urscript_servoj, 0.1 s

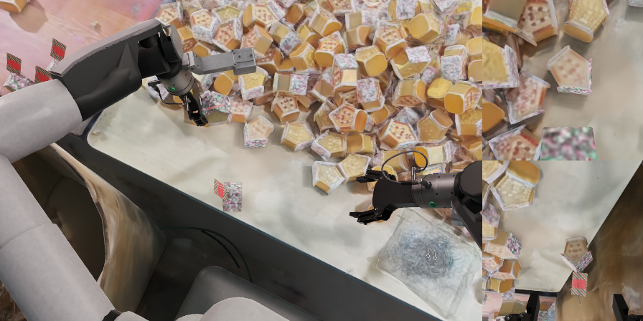R joints 102 42 -117 -90 -126 -14 -55, 411 -51 210, -12 57 -81, -98 -20 0, 65. L joints -99 65 114 -90 -46 50 -48, 453 332 158, 12 -16 -98, -80 -60 0, 44. Camera 106 55 1101, 28 14 -95, 45 -89 0
servoj([1.7789, 0.7375, -2.0386, -1.5741, -2.2055, -0.2438, -0.9653]) # right
rq_move(21) # right
servoj([-1.7305, 1.1308, 1.9845, -1.5696, -0.7973, 0.8691, -0.8382]) # left
rq_move(94) # left

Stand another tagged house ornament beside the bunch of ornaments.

rq_move(17) # right
servoj([-1.6896, 1.1896, 1.9425, -1.5563, -0.9049, 0.9472, -0.7215]) # left
rq_move(255) # left
